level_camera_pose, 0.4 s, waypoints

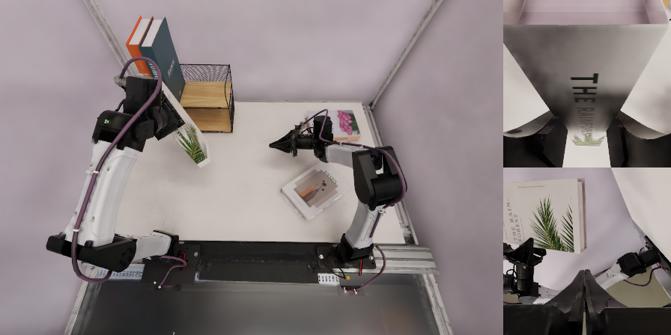R 76 689 493, -96 21 20, 9 87 -48, 0. L -239 515 446, -14 64 76, 85 -31 41, 36. Camera 845, -1 87 50, 100 1 0
R519672373404521520509587452000 L440629362486564576585469541036

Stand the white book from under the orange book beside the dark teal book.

L438617364496538593598484510026
